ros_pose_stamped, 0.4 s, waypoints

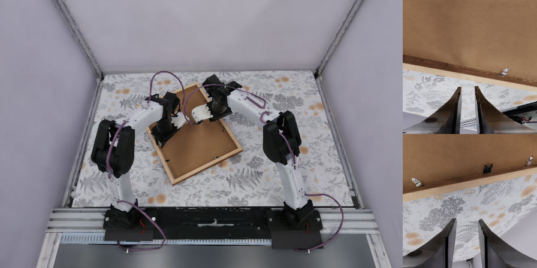R 443 -48 89, 27 14 -95, 84 44 30, 28. L 300 210 58, 0 3 -100, -70 -71 -3, 15. Camera -158 19 959, 49 2 -87, 1 -100 -2
right_pose: {position: {x: 0.4426, y: -0.0483, z: 0.0894}, orientation: {x: 0.511, y: 0.846, z: 0.131, w: 0.079}}
right_gripper: {position: 0.0281}
left_pose: {position: {x: 0.2996, y: 0.2097, z: 0.0585}, orientation: {x: -0.925, y: 0.381, z: 0.004, w: 0.016}}
left_gripper: {position: 0.0150}

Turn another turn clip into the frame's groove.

right_pose: {position: {x: 0.3827, y: -0.0653, z: 0.0859}, orientation: {x: 0.606, y: 0.789, z: 0.087, w: 0.054}}
right_gripper: {position: 0.0229}
left_pose: {position: {x: 0.3637, y: 0.2423, z: 0.0733}, orientation: {x: -1.000, y: 0.026, z: 0.005, w: 0.004}}
left_gripper: {position: 0.0145}
